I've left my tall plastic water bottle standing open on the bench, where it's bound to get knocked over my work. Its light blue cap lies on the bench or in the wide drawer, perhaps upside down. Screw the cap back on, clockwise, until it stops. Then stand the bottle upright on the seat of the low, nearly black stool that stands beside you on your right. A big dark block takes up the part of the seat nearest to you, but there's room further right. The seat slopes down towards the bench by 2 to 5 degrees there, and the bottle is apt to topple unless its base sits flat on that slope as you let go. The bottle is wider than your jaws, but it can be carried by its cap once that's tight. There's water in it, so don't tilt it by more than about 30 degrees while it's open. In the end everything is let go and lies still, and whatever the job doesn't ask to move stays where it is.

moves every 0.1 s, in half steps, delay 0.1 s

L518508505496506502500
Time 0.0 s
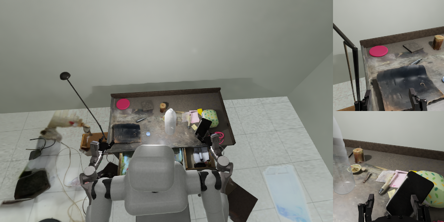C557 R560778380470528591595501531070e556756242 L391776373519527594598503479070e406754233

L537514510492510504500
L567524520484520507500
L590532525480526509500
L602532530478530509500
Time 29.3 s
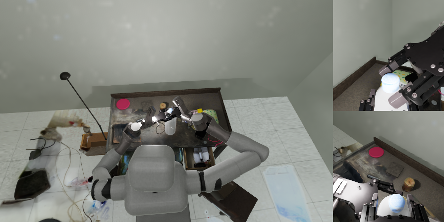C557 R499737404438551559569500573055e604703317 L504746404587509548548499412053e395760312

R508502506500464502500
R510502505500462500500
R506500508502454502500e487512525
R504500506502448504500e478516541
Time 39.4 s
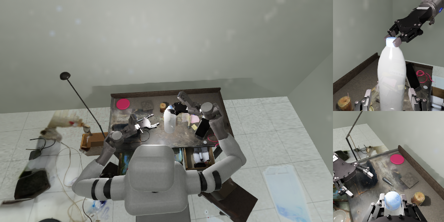C557 R499726401421547539543499590030e591737320 L478743390587509548549499413070e374754292

R514506507
R510504505
R508504504
R506502506
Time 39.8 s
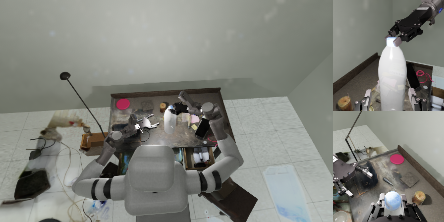C557 R500726401421547539544501590030e589740320 L478743390587509548549499413070e374754292

R504502504
hold
hold
R517496487
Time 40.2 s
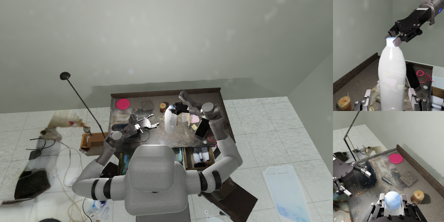C557 R501726402421547540545500589030e589741319 L478743390587509548549499413070e374754292

R534494472500498500490
R561490450500496500490
R581488437
R596492436500504498490e564460394
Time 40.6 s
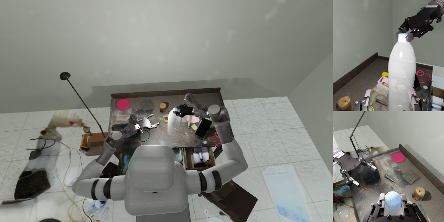C557 R509724394420546538543501590030e594739311 L478743390587509548549499413070e374754292

R601498440500510498490e551466385
R605506448498516496490
R607510452496520496490
R610510458498524498490
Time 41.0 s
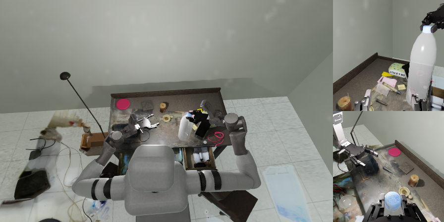C557 R530722382423546544549499587030e602736290 L478743390587509548549499413070e374754292

R612506461498526500490
R612506465498528502490e483506411
R612504467498530502490e485496413
R614508467498530500490
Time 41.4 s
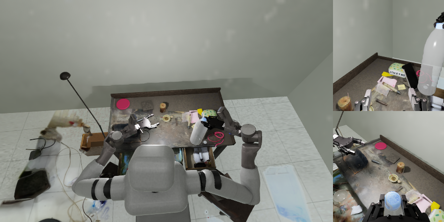C557 R552722375432546557564500577030e598740273 L478743390587509548549499413070e374754292

R616508467498532500490
R616504467498536500490
R614502465498536500490e476490433
R612502465500536500490e478482433
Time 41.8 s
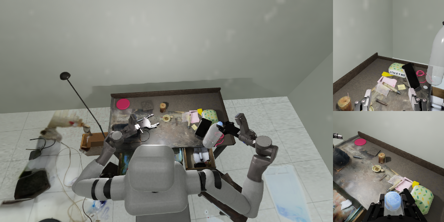C557 R575722368447546571580500560030e593742261 L478743390587509548549499413070e374754292

R616508465498538500490
R614508463498538500490
R614506463498540500490
R614504459500542502490e475486453
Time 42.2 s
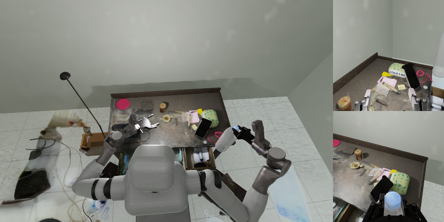C557 R598723361468547582593500536030e588740250 L478743390587509548549499413070e374754292

R612504457500542502490e475482451
R607514446496540500490
R601516442498538500490
R596522434500536500490
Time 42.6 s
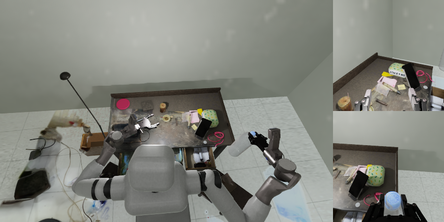C557 R621724352493547588600500507030e582739242 L478743390587509548549499413070e374754292

R592528431500534500490e462498464
R584538425500530500490e458494462
R575546420498526500490
R567552414498524500490
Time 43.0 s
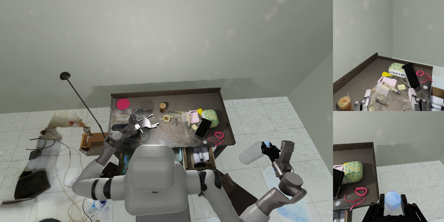C557 R639730337514546587599499485030e574739236 L478743390587509548549499413070e374754292

R561552412498522500490
R543558407498516500490
R529560404498510500490
R510562399
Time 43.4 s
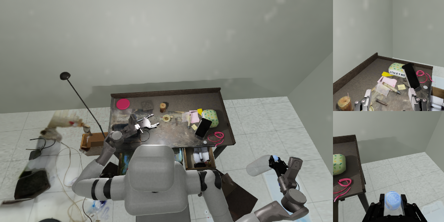C557 R649741319525547585596498472030e565740232 L478743390587509548549499413070e374754292

R498562398498502500490
R490562398e444474465
R486562399e446466465
R480566397496502502490
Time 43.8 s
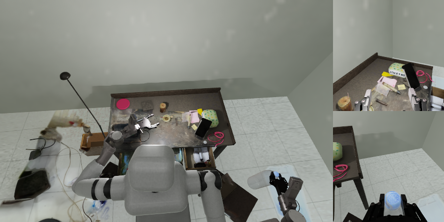C557 R649753300526546585596497472030e554739226 L478743390587509548549499413070e374754292

R478566397
R476566403498504500490
R477566407498506500490e459472480
R476558429500506500490e465466478
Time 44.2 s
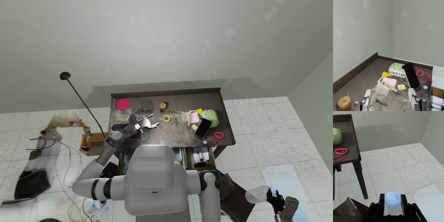C557 R644766280528547584595496470030e545736223 L478743390587509548549499413070e374754292

R475550441496508502490
R473546451498508502490
R471544456500508500490
R470548460500508502490e471476490
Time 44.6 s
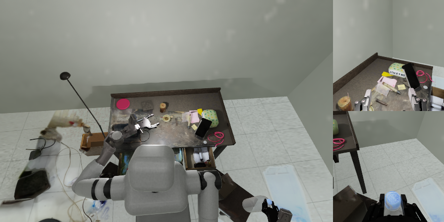C557 R639775268532548581594495466030e538733221 L478743390587509548549499413070e374754292

R468548462500508502490e473468486
R468554464498508502490
R472558468500510502490
R479554481502508502490e492494498
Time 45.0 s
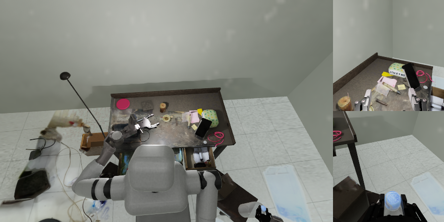C557 R633786260537548579592495460030e533731220 L478743390587509548549499413070e374754292

R485550487e504486494
R489538489498502502490
R495528490
R498512496
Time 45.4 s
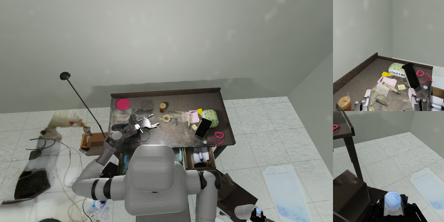C557 R630794258540548578590496457030e532730220 L478743390587509548549499413070e374754292

R500506500e506486494
Re506484492
hold
hold
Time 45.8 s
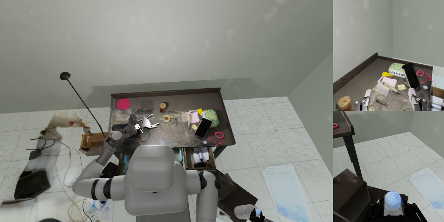C557 R630796257540548578590496457030e533729220 L478743390587509548549499413070e374754292

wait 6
R502500502
R506500504
R510502505
R512504507e518482491
R510504507e517478489
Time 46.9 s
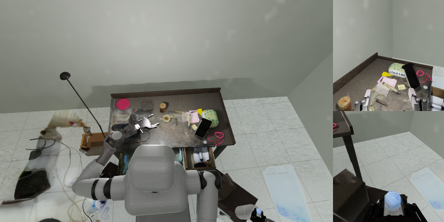C557 R632796258540548578590496457030e534729219 L478743390587509548549499413070e374754292

R506506506
R508508504
R506506504
R502508504
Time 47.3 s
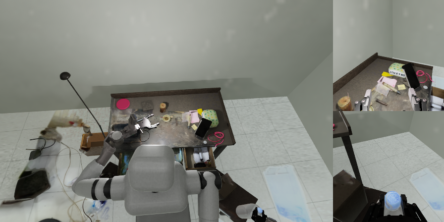C557 R634796259540548578590496457030e538727218 L478743390587509548549499413070e374754292

R500512504e510490495
R500514504e512488495
R498512500
R498512498
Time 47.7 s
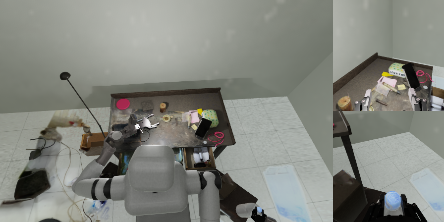C557 R634798260540548578590496457030e539726218 L478743390587509548549499413070e374754292

R500512500
R500512502
R498512502
R498514502e510494497
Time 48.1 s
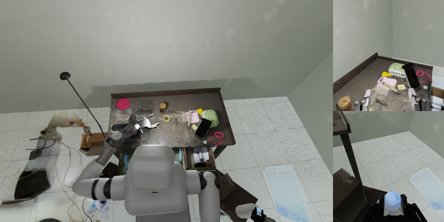C557 R634800259540548578590496457030e540726218 L478743390587509548549499413070e374754292

R496518502e512492497
R494522496
R500500500500500500490
R500500500
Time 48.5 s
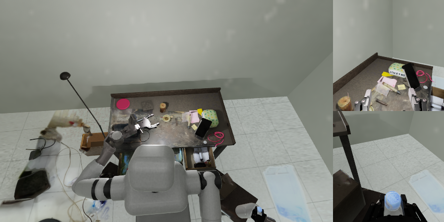C557 R635800260541546579590494457030e542726218 L478743390587509548549499413070e374754292

hold
hold
hold
R500502498500500500508
hold
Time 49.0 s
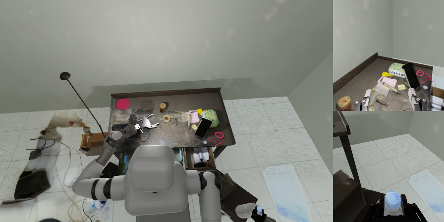C557 R635800260540546579590495457030e542726218 L478743390587509548549499413070e374754292

hold
hold
hold
R498502500500500500514
hold
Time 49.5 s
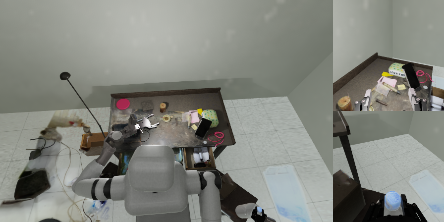C557 R635800260541546579590495457033e542726218 L478743390587509548549499413070e374754292

hold
R498502500500500500494
hold
R500500500500500500504e508488496
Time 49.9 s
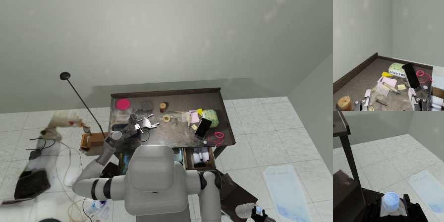C557 R635800260541546579590495457040e542726218 L478743390587509548549499413070e374754292

R500500500500500500514e508486496
R498500498498498500512
R500500500500500500514
R500500500500500500510
